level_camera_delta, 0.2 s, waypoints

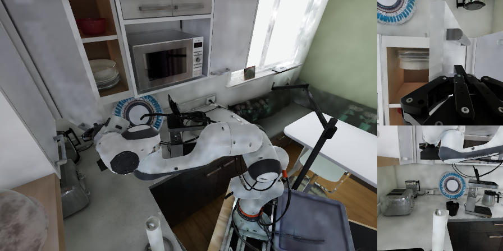R -371 429 569, -61 23 76, -78 2 -63, 1. Camera 1208, 0 60 80, 100 0 0

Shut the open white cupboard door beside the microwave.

R513508524498503500499
